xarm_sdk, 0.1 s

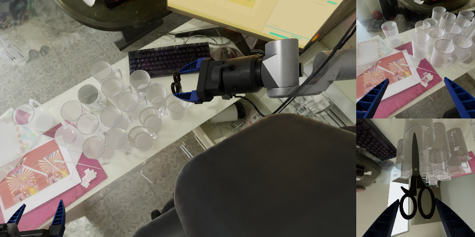R 365 -101 284, 51 59 -62, -76 65 -1, 68. L 244 414 221, 75 -32 -58, -39 -92 1, 102. Camera 132 32 889, 22 -12 -97, -49 -87 0
right.set_servo_cartesian([365.4, -100.6, 284.2, -178.7, 51.7, -129.2])
right.set_gripper_position(567)
left.set_servo_cartesian([244.3, 413.9, 220.7, 178.7, -54.8, -21.6])
left.set_gripper_position(850)

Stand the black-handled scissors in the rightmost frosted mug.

right.set_servo_cartesian([368.4, -84.1, 262.4, -180.5, 51.8, -130.8])
right.set_gripper_position(476)
